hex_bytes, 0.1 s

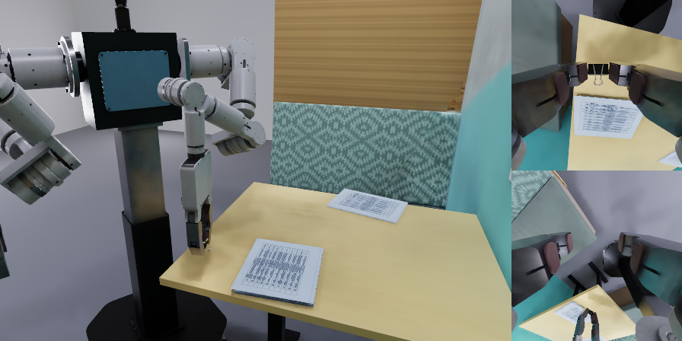R -574 472 703, 2 100 1, -54 0 84, 101. L -160 583 942, 0 100 0, 18 0 98, 45. Base. Head 16 52. Camera 672, 0 34 94, 100 0 0

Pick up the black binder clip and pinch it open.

8008008008008008000008008008008008008009127F680980A800800
